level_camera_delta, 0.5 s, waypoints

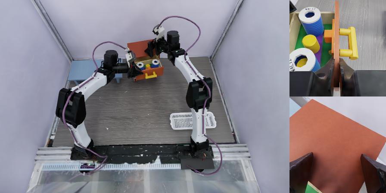R 29 664 748, -71 25 66, 68 -1 73, 76. L -28 694 577, 95 21 22, 22 -1 -97, 8. Camera 929, -1 86 51, 100 1 0

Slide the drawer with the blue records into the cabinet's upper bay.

R499510497495498498501 L497499508501500500492
